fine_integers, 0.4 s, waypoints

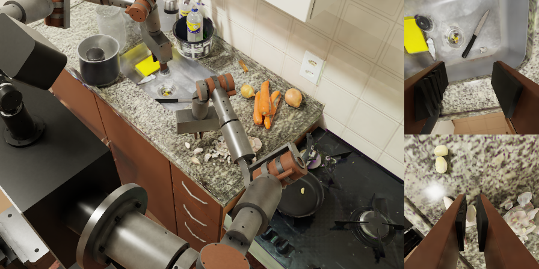R 439 39 179, 12 17 -98, 81 -59 -1, 10. L 541 342 235, 6 -1 -100, -22 -98 0, 46. Camera -138 -552 1285, 42 42 -80, 71 -71 0
43941,3927,17852,-27003,-13774,-2752,965,54051,34157,23513,31155,-3422,885,4583

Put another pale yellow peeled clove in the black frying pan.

43941,3927,18052,-27010,-13814,-2767,21,54090,34152,23551,31138,-3396,763,4621
